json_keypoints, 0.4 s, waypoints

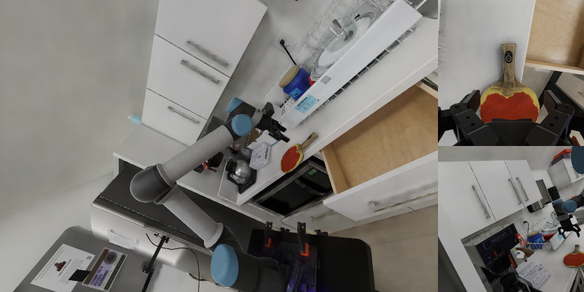R 571 -126 124, 0 0 -100, -91 -41 0, 85. Camera 37 -667 500, 50 85 -15, 32 -35 -88
{"arm": {"points": [571.1, -126.2, 244.0, 618.8, -104.2, 124.0, 523.1, -147.3, 123.9]}}

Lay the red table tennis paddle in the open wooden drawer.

{"arm": {"points": [578.9, -131.0, 193.8, 626.1, -109.4, 73.6, 530.2, -151.9, 74.1]}}
